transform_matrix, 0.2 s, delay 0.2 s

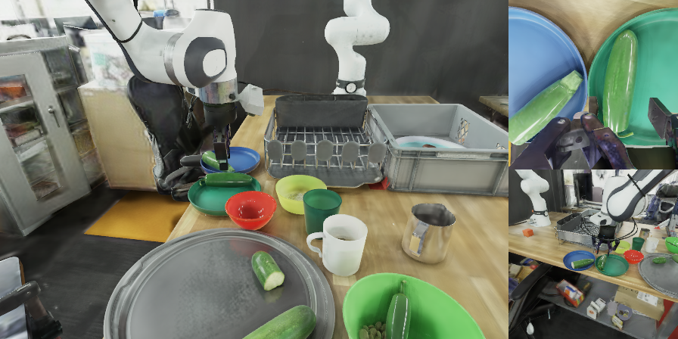R 652 234 79, 6 8 -100, -63 -77 -9, 53. Camera 291 -353 408, 54 70 -46, 77 -63 -5
matrix: 0.774 -0.630 0.056 0.652 -0.633 -0.771 0.076 0.234 -0.005 -0.094 -0.996 0.079; gripper: 0.053

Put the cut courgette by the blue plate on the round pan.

matrix: 0.767 -0.639 0.058 0.652 -0.641 -0.765 0.066 0.231 0.002 -0.087 -0.996 0.081
